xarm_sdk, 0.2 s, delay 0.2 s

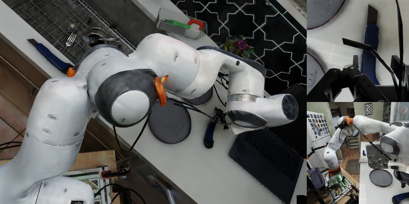R 634 182 61, 10 12 -99, 88 -47 3, 56. Camera 1 0 856, 40 29 -87, 92 -12 38
arm.set_servo_cartesian([634.5, 181.8, 61.0, 178.5, -8.8, 61.9])
arm.set_gripper_position(538)

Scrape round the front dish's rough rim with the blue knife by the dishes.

arm.set_servo_cartesian([630.9, 178.5, 66.8, 180.0, -11.7, 58.3])
arm.set_gripper_position(540)
